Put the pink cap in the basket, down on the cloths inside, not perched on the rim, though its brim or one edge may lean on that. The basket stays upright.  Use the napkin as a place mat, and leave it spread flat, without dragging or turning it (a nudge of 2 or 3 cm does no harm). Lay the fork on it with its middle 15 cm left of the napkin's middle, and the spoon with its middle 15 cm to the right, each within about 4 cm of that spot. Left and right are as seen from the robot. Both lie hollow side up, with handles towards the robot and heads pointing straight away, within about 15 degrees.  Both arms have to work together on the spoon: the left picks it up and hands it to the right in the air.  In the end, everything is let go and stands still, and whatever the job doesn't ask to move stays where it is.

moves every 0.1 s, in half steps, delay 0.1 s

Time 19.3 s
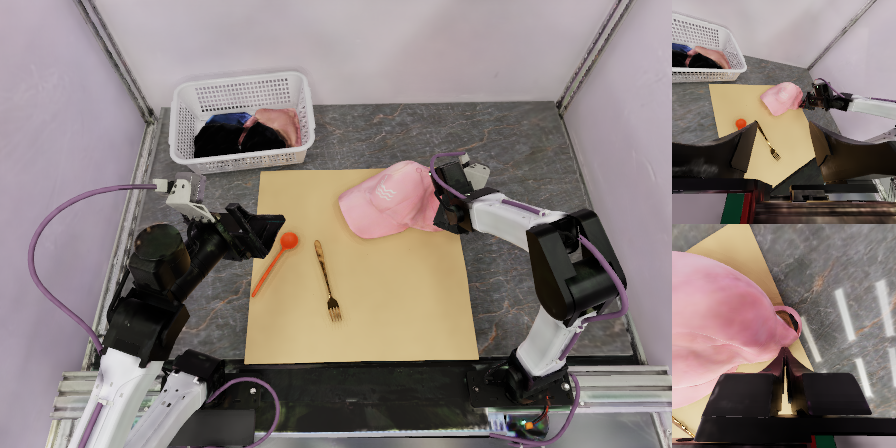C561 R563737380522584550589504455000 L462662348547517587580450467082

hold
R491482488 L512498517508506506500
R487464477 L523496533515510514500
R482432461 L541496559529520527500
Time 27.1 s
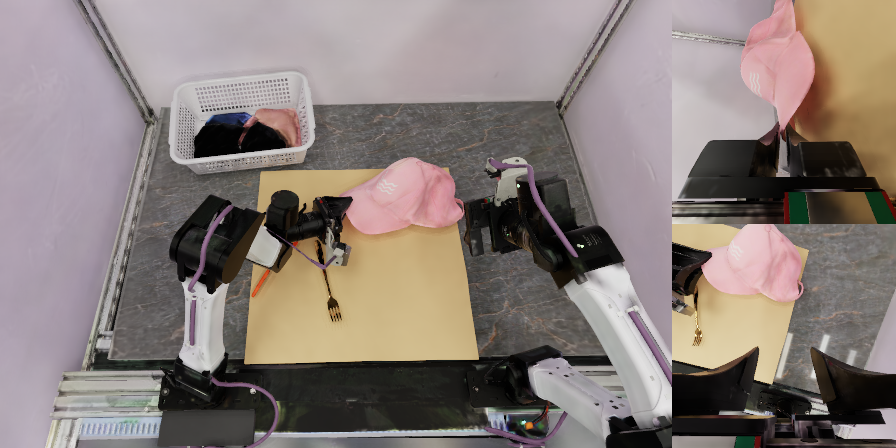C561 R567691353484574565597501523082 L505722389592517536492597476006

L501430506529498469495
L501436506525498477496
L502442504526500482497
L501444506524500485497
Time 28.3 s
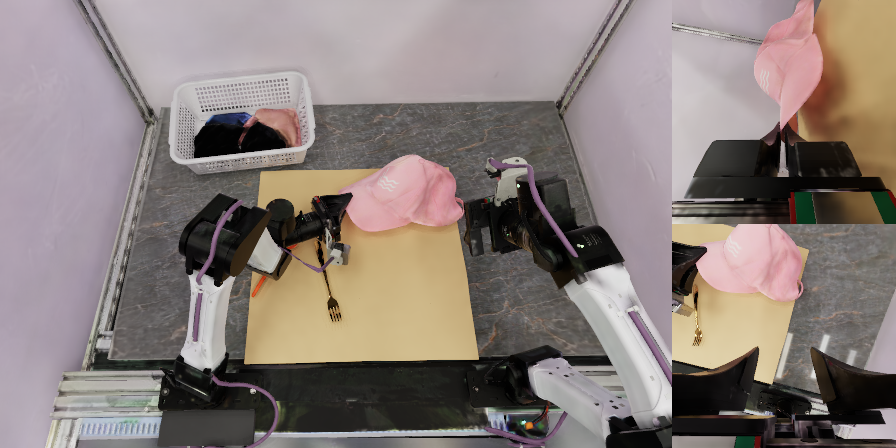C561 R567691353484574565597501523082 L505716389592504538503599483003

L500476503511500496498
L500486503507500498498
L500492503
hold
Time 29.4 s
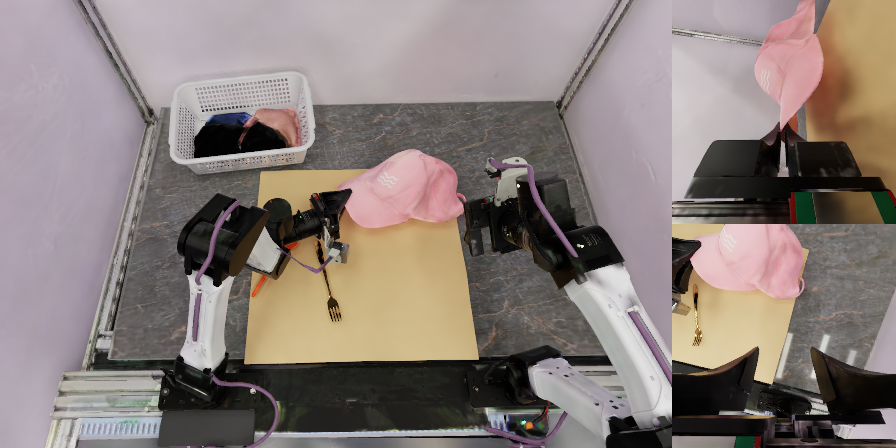C561 R567691353484574565597501523082 L502713390592502539504599486003

L394388553492488504498
L389392553488486506498
L387410552481486508498
L387430549474486511498
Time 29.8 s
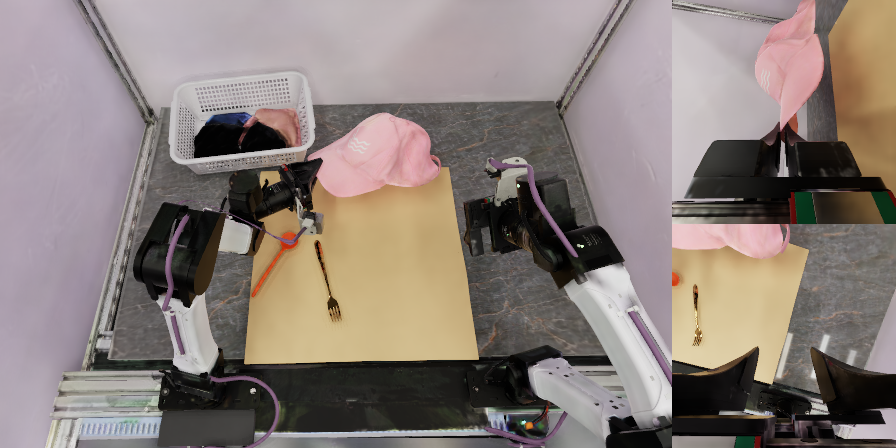C561 R567691353484574565597501523082 L484692401588501548505599489003

L383446551469484511498
L378454550466484509498
L374462550466482509498
L371468547464482508498
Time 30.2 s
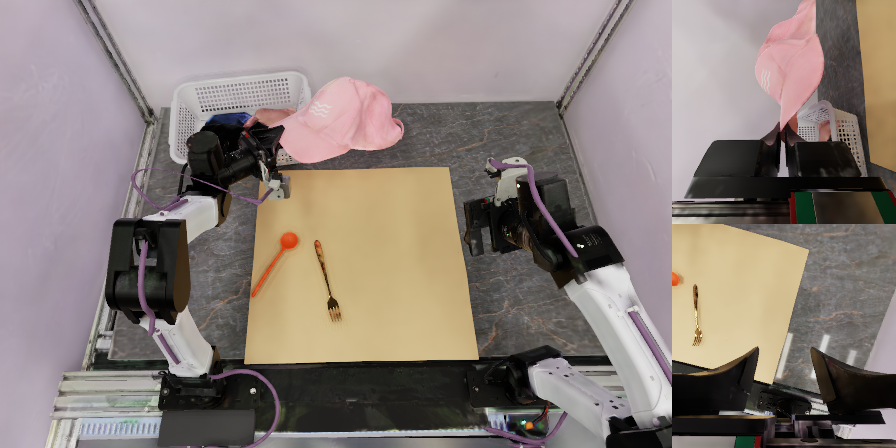C561 R567691353484574565597501523082 L463680413581508558503598481003

L369478546466482509498
L368486548464482508498
L370510549465484506498
L370538552460484502498
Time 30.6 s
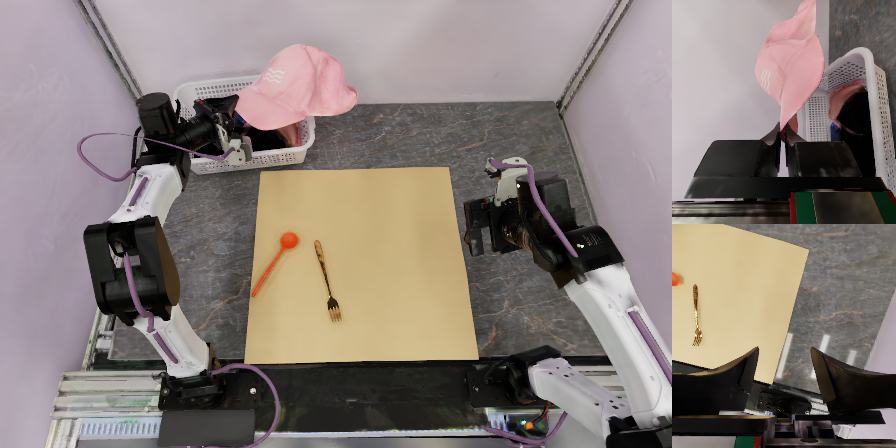C561 R567691353484574565597501523082 L441668424572516568501597476003

L382558543462488501498
L395556535466490499498
L418548525471496498498
L434538517477498497498
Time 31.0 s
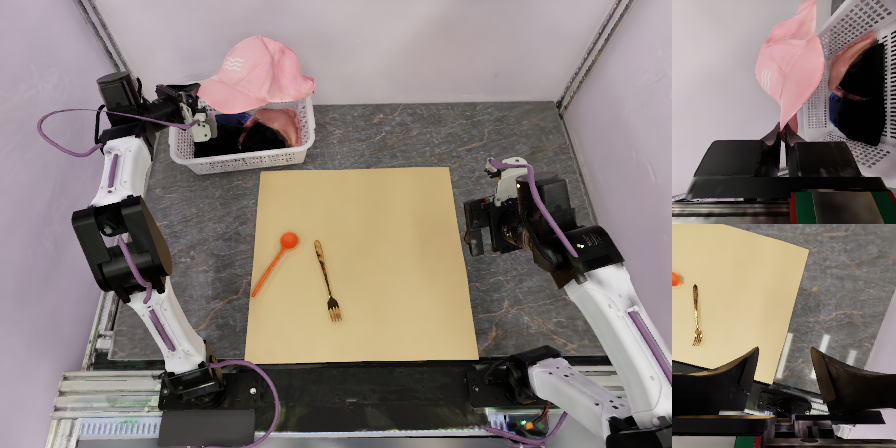C561 R567691353484574565597501523082 L420674434564526572502594465003

L454532510482502497498
L468530503484504495498
L486526495486506495498
L500518490489506494498
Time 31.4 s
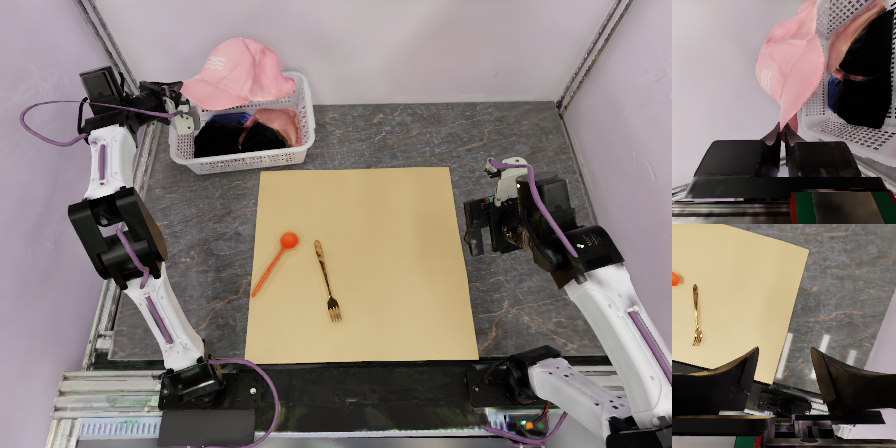C561 R567691353484574565597501523082 L412676438562530573501592461003

L509514484490506493498
L511508486492506494498
L511508486493506492498
L511508486493506492498
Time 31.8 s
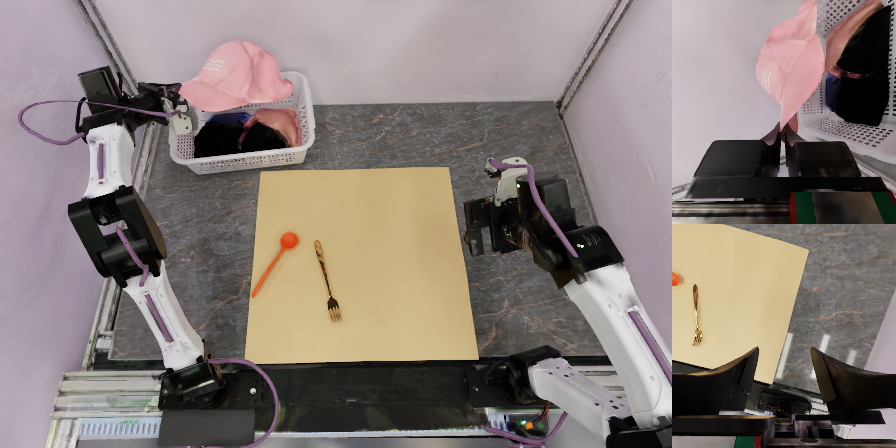C561 R567691353484574565597501523082 L412678438562531572501592460003

L509504489495506494498
L507504490495504496498
L502502494
hold
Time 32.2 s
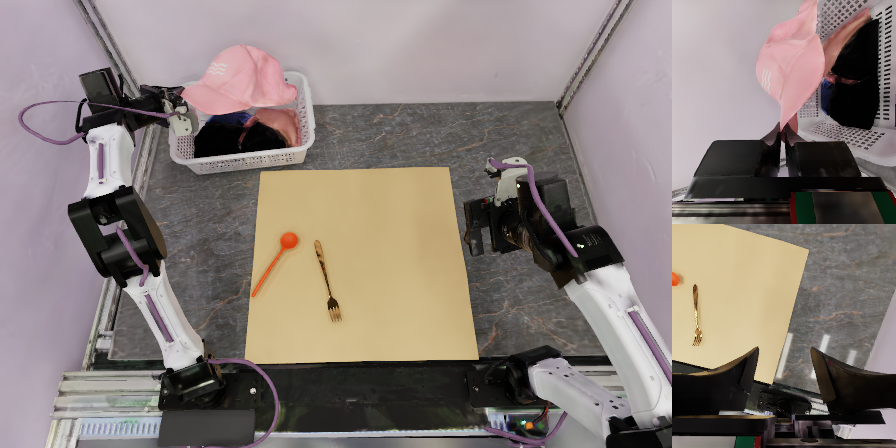C561 R567691353484574565597501523082 L413679436565531569502590457003

L497496500
L497494500
L499494502
L499494502
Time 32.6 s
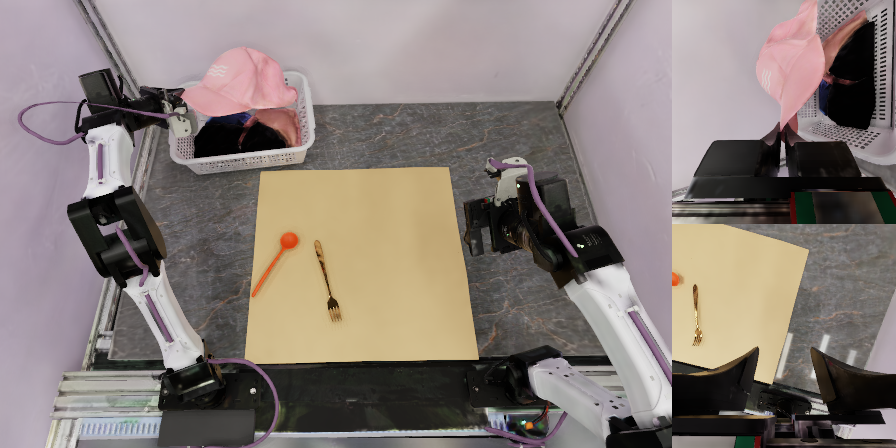C561 R567691353484574565597501523082 L413679436565531569503590457003

L500494503
L500494503
L500496503
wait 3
L500522503503500500498
L499542504504502501498
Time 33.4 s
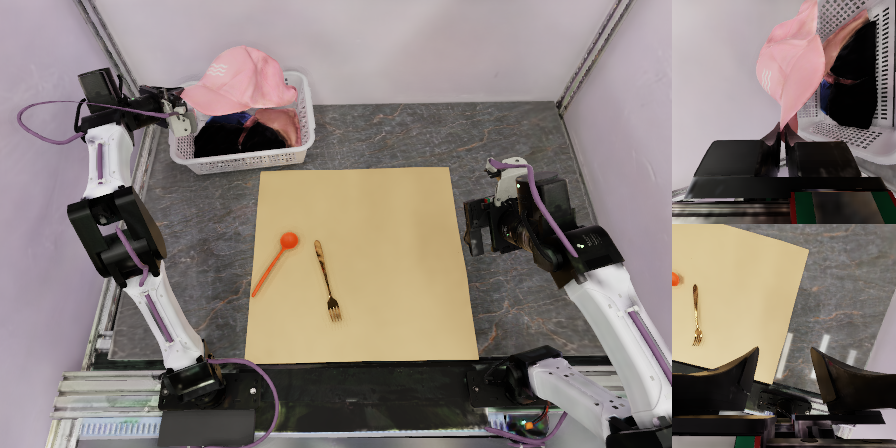C561 R567691353484574565597501523082 L413678436565531569502591458003

L498570506507504500498
L498590503504504501498
L498598503
L498598503
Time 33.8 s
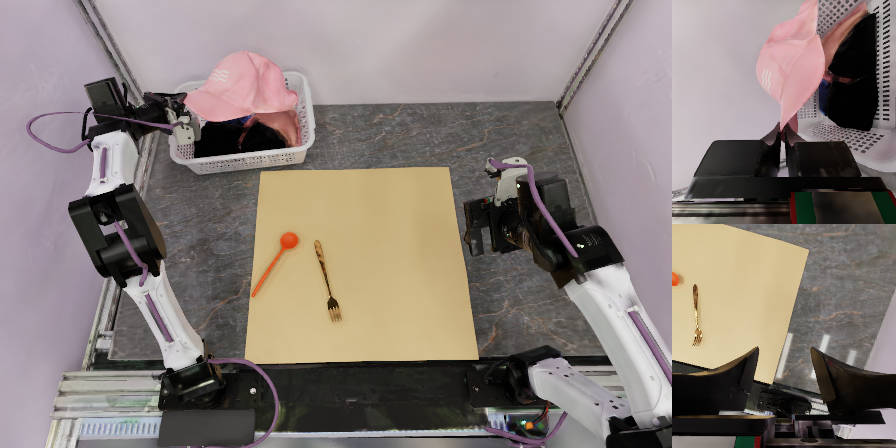C561 R567691353484574565597501523082 L413686437566529570501592460003

L496588502
L497578500
L498564499
L500556497
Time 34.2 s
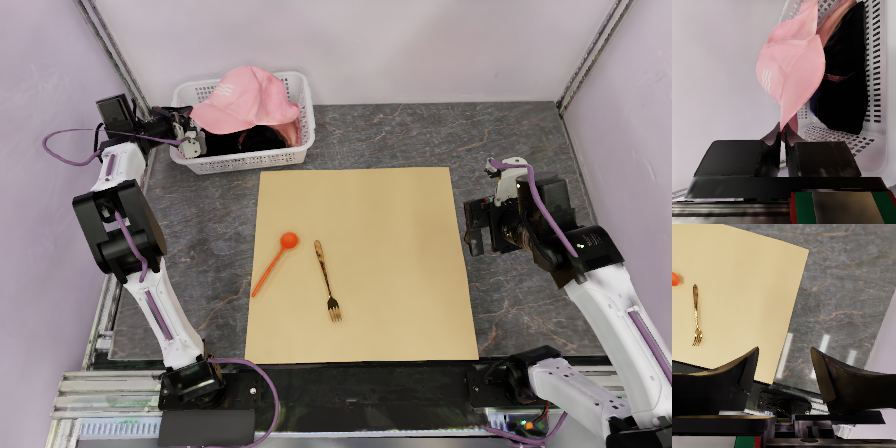C561 R567691353484574565597501523082 L413696437566529570500592461003

L498544496
L498538496
L498534496
L498534496
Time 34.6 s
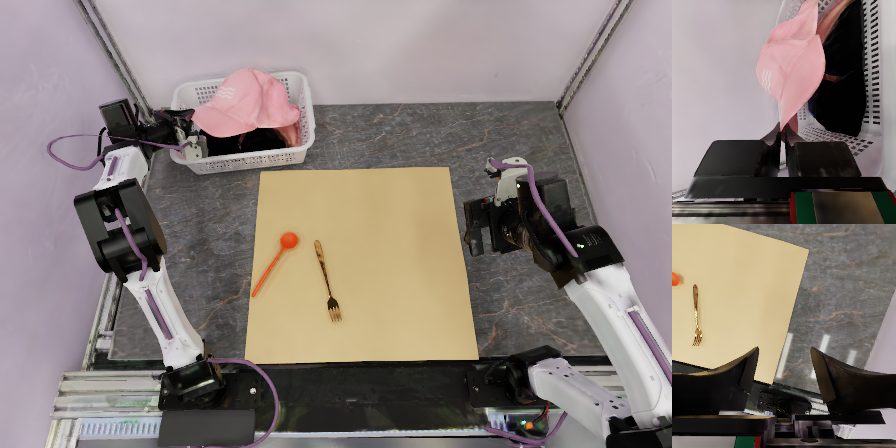C561 R567691353484574565597501523082 L413697437566528569500593462003

L496534495
L498534496
L498532496
L497526498
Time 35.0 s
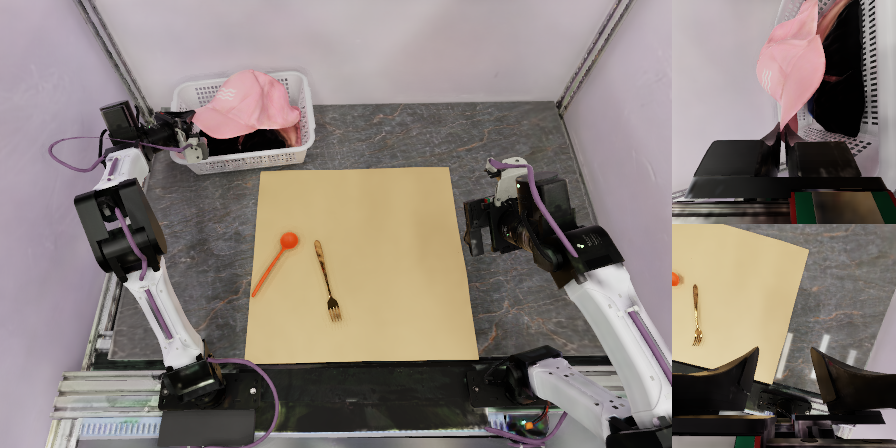C561 R567691353484574565597501523082 L413699437567528569500593462003

L497516498
L496504499
L494498501
L494496501
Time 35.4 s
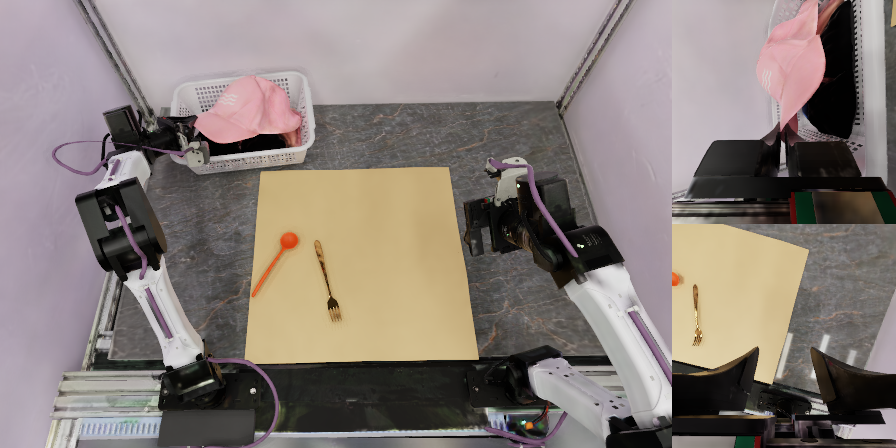C561 R567691353484574565597501523082 L413702437567528569501592461003

L496498502
L497496500
L497498500
L497498500
L497498500
L497496500
L497496500
L497496500500498500524
L497498500500498500524
L497496500500500500520
L504496498
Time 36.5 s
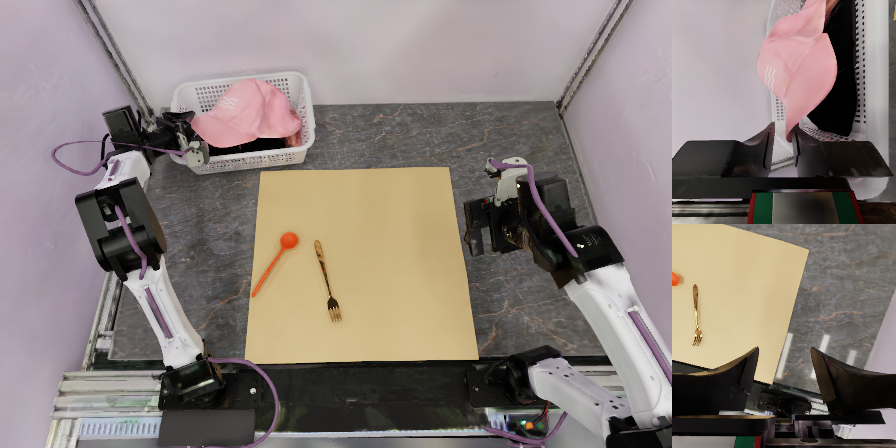C561 R567691353484574565597501523082 L412702437565530570500592461026

L507494498
L507494498
L507494498
L502500494493498502500
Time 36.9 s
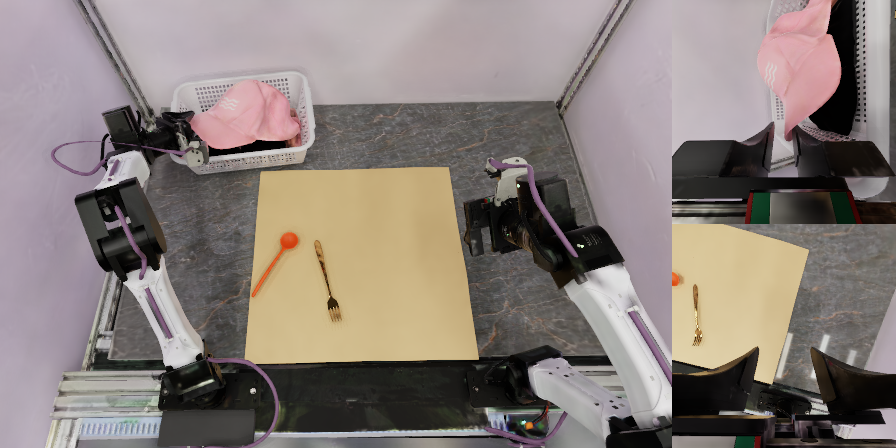C561 R567691353484574565597501523082 L412702437565530570501592461026

L494506491488492509500
L490510487482488514500
L483506487480484520500
L481498485480482523500
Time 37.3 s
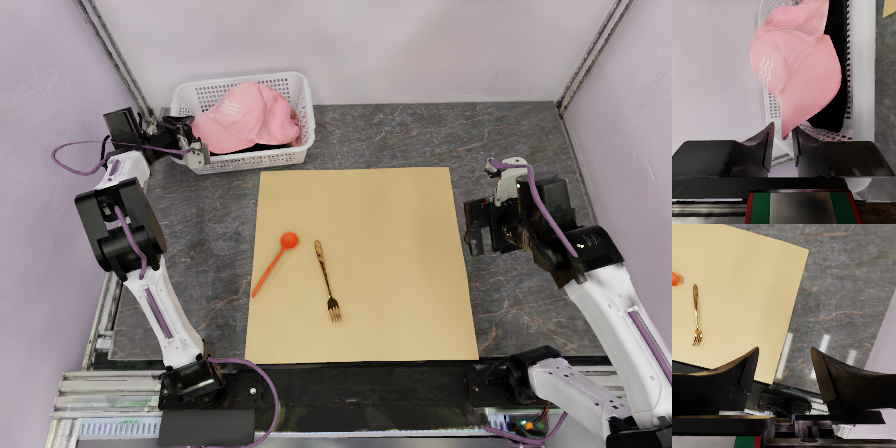C561 R567691353484574565597501523082 L411707435561537570500588453026

L479490489482480524500
L480490490482482524500
L484492491483482522500
L494488495488488519500
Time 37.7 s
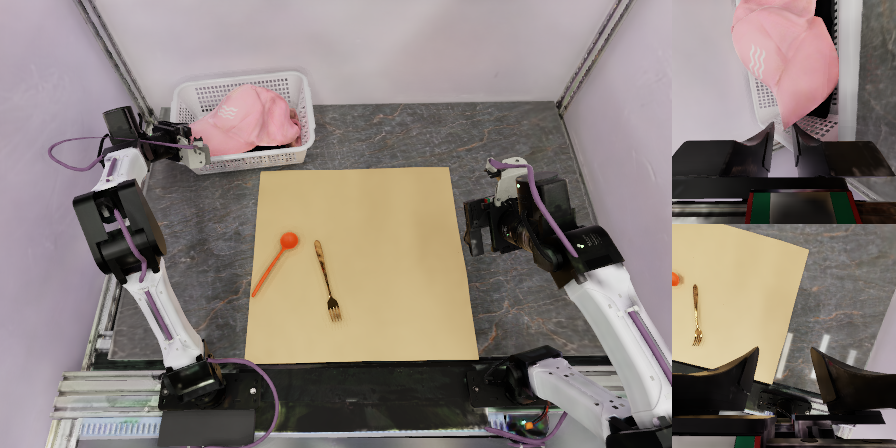C561 R567691353484574565597501523082 L407709434551549570496583444026

L498486496493492512500
L500484497497496508500
L500482500498498506500
L502482501
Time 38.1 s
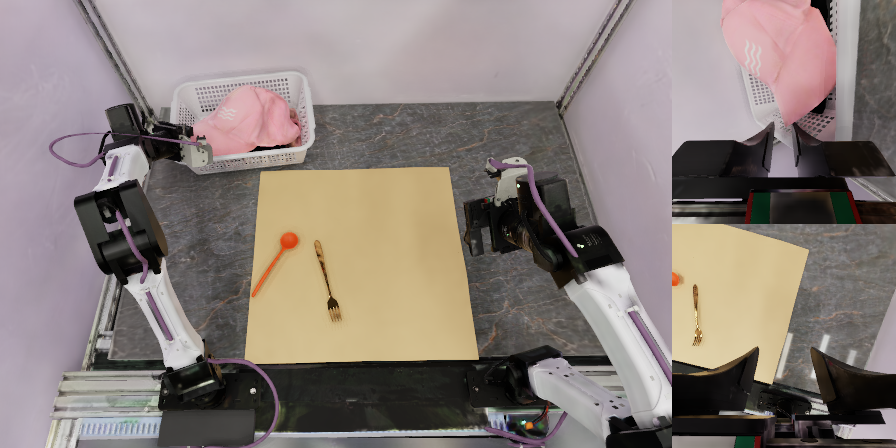C561 R567691353484574565597501523082 L406709433548553570495581442026

L502482501
L503482502
L505482504
L505484504
